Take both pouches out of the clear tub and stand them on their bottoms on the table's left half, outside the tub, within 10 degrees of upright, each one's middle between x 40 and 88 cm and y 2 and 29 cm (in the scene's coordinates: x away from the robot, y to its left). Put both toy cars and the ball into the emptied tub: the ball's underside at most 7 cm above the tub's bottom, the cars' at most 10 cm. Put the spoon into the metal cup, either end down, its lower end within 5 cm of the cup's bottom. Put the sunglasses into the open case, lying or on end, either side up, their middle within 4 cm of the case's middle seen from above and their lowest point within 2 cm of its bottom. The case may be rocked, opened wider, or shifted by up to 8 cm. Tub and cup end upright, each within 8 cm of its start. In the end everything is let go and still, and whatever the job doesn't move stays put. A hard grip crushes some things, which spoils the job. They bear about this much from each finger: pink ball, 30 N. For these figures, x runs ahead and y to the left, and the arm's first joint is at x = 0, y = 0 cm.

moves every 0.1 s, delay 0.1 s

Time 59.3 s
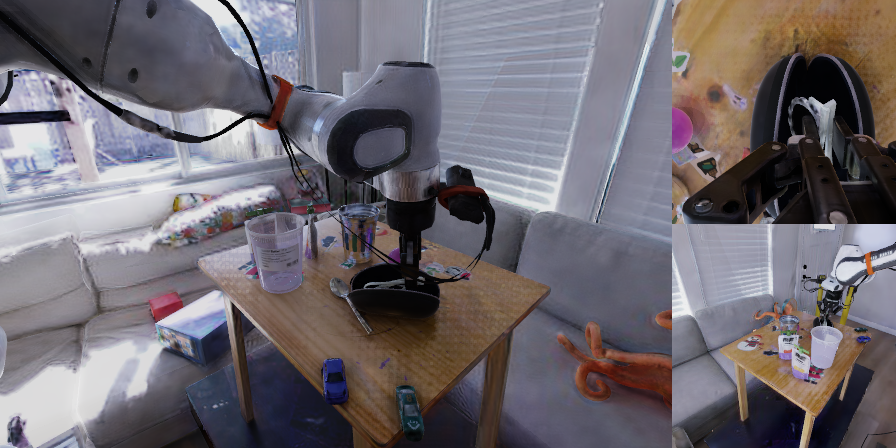C523 R532584381510599514480515403017e421493318

R498502499
R498502499
R498501499
hold
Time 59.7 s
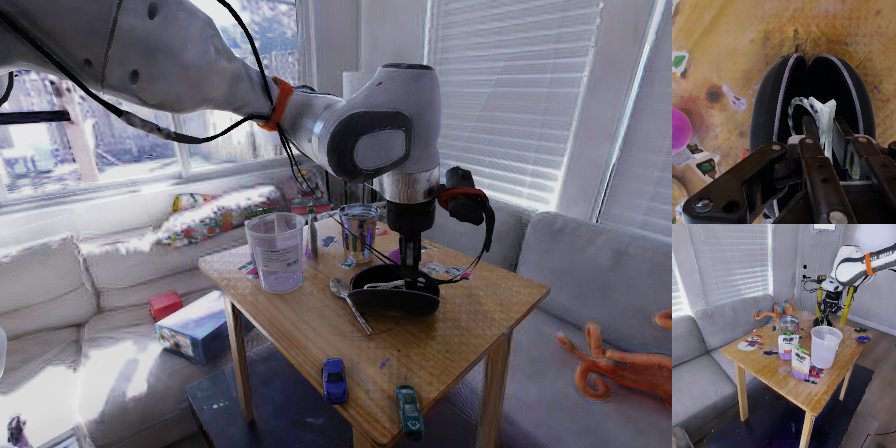C523 R532584381510599514481515403017e421493319

hold
hold
hold
R499499501
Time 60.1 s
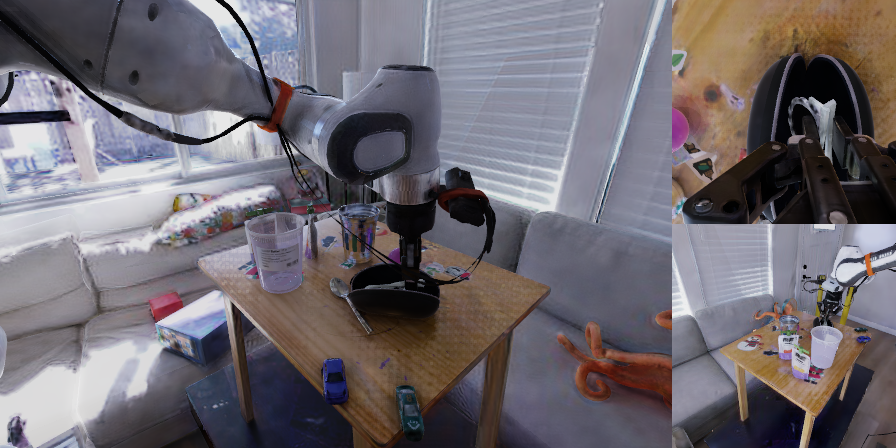C523 R532585381510599514482515403017e421493318

R499499501
hold
hold
hold
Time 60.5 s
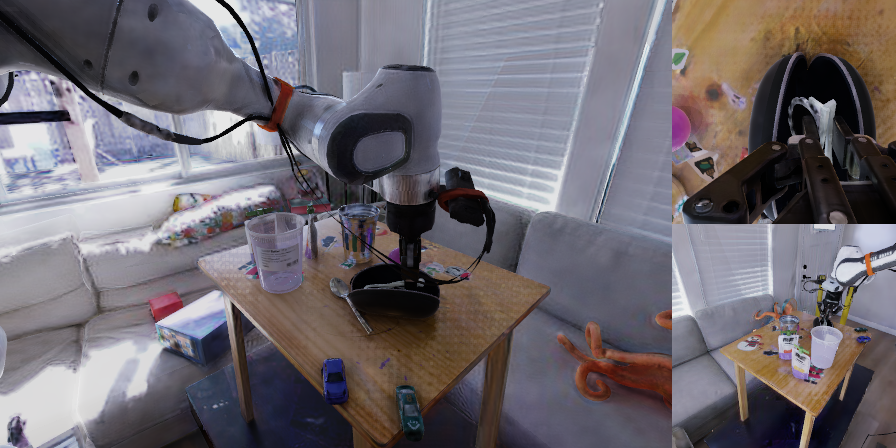C523 R532585381509599514482516403017e421493318

hold
R499499499500501500514
R499500499500501500512
R499500499500501500512
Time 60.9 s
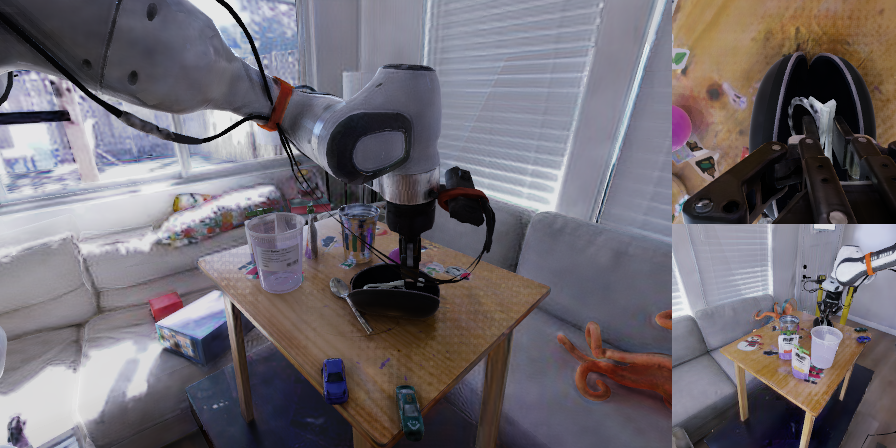C523 R532584381510598515482516403021e421493318

R500500499500501500505
hold
hold
hold
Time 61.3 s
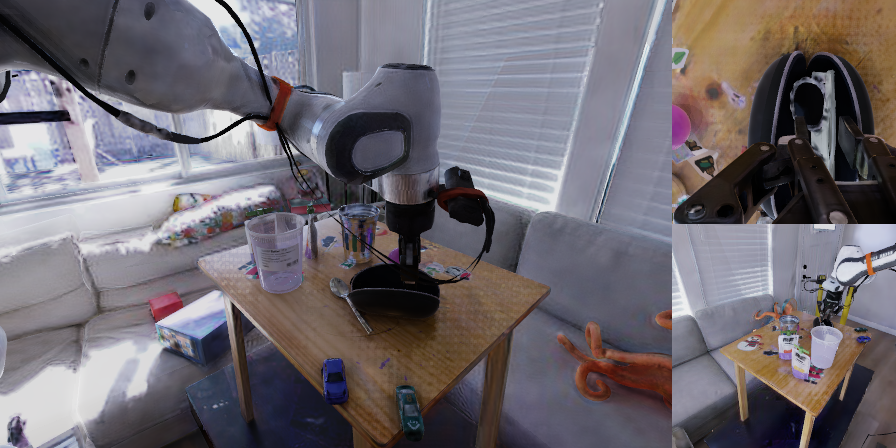C523 R532584381510598515482516403029e420493318

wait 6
R498482496499503498520
R496464492498505497520
R494467484496511494517
R492477476493517491507
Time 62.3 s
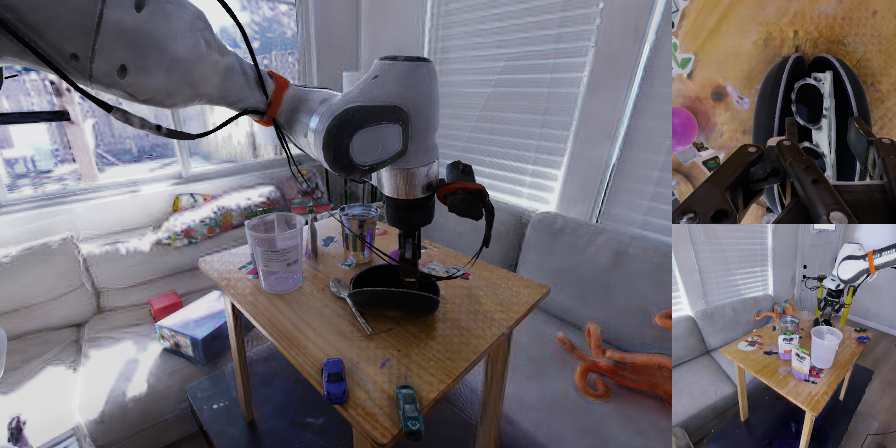C523 R532580380512598515478518404046e418493317

R490491472491520491500
R489502472490522490500
R489506474489522489500
R490506474489523489500
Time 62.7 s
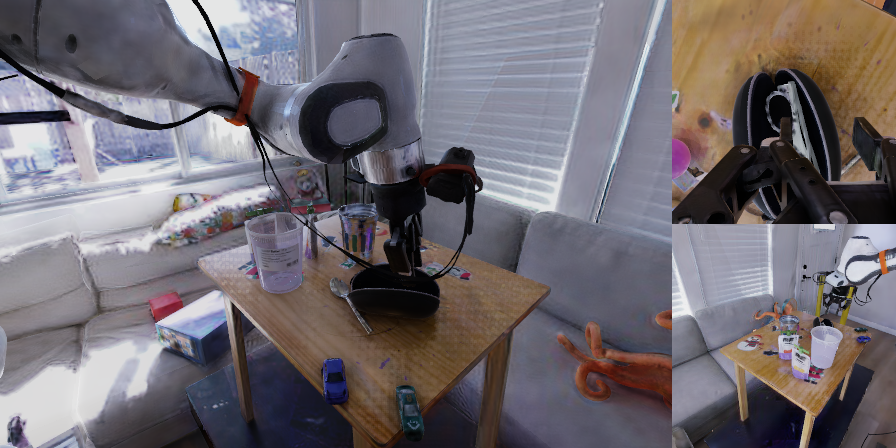C523 R530576372523597504459513410049e411491314

R491505475489523489500
R493503474489523489500
R494502473488523490500
R494501472487523491500
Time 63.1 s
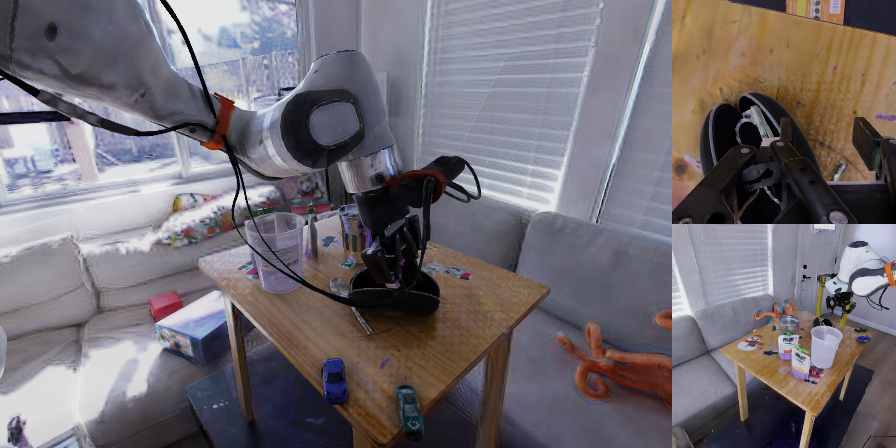C523 R528578366531594488440510421049e408490313

R494501470486524492500
R495500470485524492500
R496500470485524493500
R498500471485524494500
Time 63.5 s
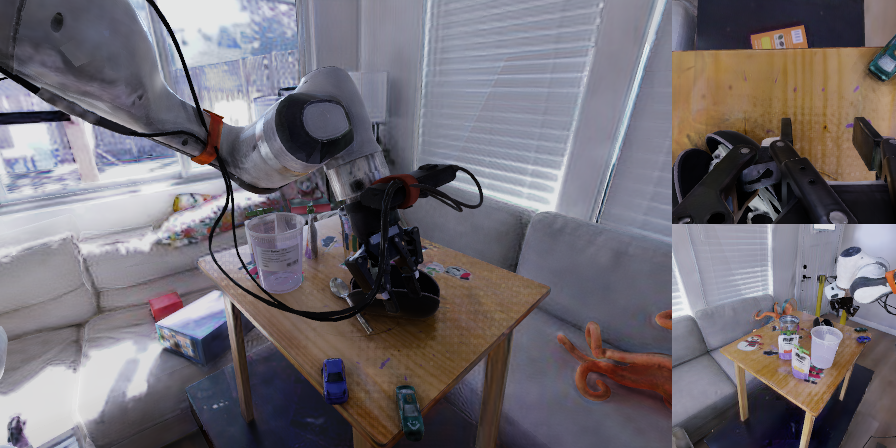C523 R525579358533589470423507437049e407490314

R500501472484524495500
R503500474484525495500
R507499483488518496500
R509498486488516497500
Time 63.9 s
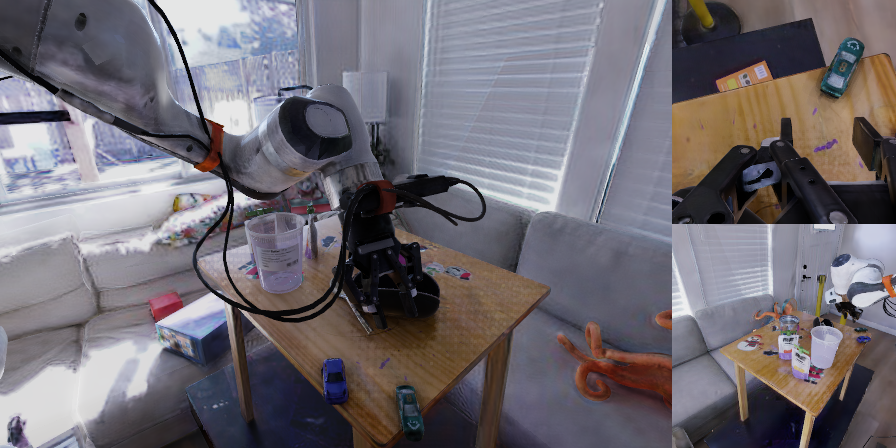C523 R521581349527583452410503456049e409490315

R509497487488515498500
R508496487488515498500
R509496492491511498500
R509496493491509498500
